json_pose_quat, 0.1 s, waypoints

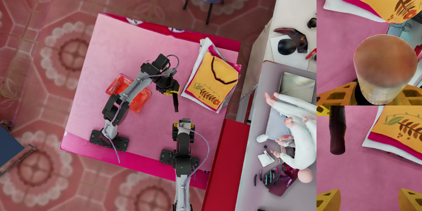R 164 -159 170, 82 14 -56, 19 -98 4, 51. L 311 -77 156, -18 -74 -65, 25 -67 70, 27. Camera -100 -104 1957, 18 5 -98, 27 -96 0
{"right": {"position": [0.164, -0.159, 0.170], "rotation": [0.028, -0.878, -0.095, -0.469], "gripper": 0.051}, "left": {"position": [0.311, -0.077, 0.156], "rotation": [0.399, 0.904, 0.078, -0.136], "gripper": 0.027}}

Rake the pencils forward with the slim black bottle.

{"right": {"position": [0.175, -0.132, 0.171], "rotation": [0.086, -0.838, -0.133, -0.523], "gripper": 0.050}, "left": {"position": [0.312, -0.076, 0.155], "rotation": [0.399, 0.904, 0.079, -0.132], "gripper": 0.021}}
